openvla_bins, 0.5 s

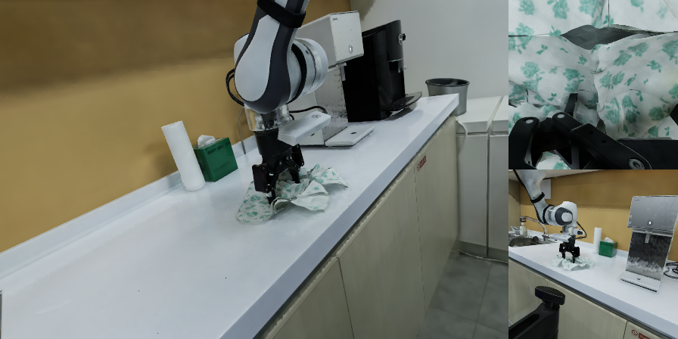R 73 61 624, 24 91 35, -66 41 -63, 83. Camera 276, -25 -92 -31

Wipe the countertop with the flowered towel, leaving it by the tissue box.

93 150 91 128 128 127 255
